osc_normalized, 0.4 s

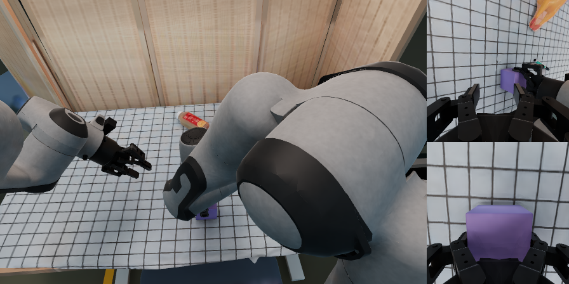R 372 -5 51, 0 -1 -100, -100 1 0, 66. L 427 176 191, 1 -59 -81, 1 -81 59, 48. Camera -49 -26 826, 66 -3 -75, -8 -100 -3

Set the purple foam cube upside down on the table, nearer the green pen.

[-0.001, 0.003, 0.002, 0.000, 0.000, 0.000, 0.24, 0.005, 0.001, 0.004, 0.000, 0.000, 0.000, -0.13]
